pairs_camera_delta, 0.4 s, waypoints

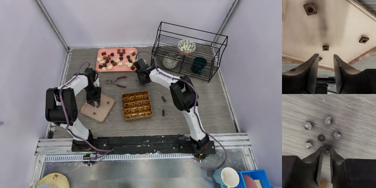R 12 -81 1072, -16 -2 99, 95 -29 14, 13. L -284 63 985, 2 46 89, 100 -8 2, 29. Camera 939, -1 -45 -89

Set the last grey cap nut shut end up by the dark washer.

R: grip=-13 | L: position x=-1 y=+8 z=+18 rotation rx=+0.1 ry=-0.3 rz=+0.2 grip=+1
